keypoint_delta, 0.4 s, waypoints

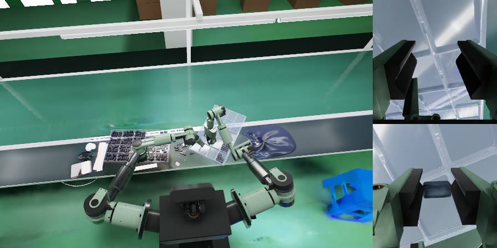R 147 1286 719, 7 100 0, 65 -5 -76, 25. L 63 1276 705, 23 94 24, -71 0 70, 37. Camera 1361, -2 83 56, 100 3 0

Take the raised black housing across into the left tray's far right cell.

R500500500503500496497500504 L540495469505500505504501492
